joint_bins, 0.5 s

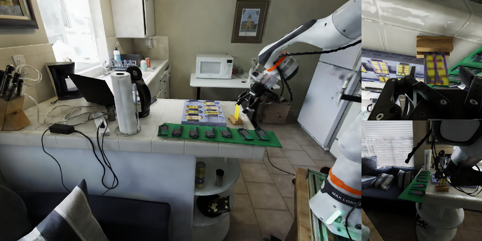R joints -27 -4 -12 -136 48 126 -115, 463 -223 77, 45 42 -79, -69 73 0, 85. Camera 225 698 460, 50 -74 -45, -83 -56 1

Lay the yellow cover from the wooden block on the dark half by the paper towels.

132 128 153 144 33 127 220 248
